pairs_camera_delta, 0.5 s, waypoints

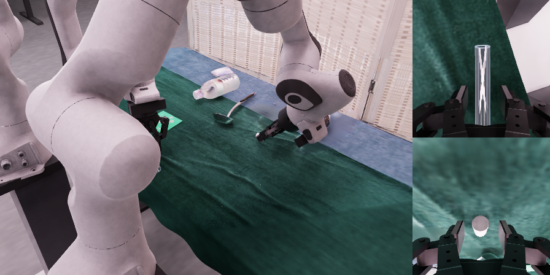R 185 -9 1079, -43 35 83, -75 38 -55, 39. L -161 34 1000, 10 93 36, -91 23 -34, 36. Camera 639, 0 -82 -57

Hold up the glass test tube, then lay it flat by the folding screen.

R: position x=-1 y=+3 z=+5 rotation rx=+0.3 ry=-0.5 rz=-0.7 grip=-4 | L: position x=+1 y=+9 z=+7 rotation rx=-0.2 ry=-0.2 rz=-0.1 grip=-4
